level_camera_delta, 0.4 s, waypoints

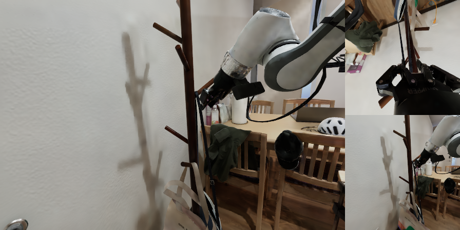R 126 128 616, -39 74 55, -81 1 -58, 47. Camera 467, -2 24 97, 100 8 0

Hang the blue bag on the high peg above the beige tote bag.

R481526521499500501501
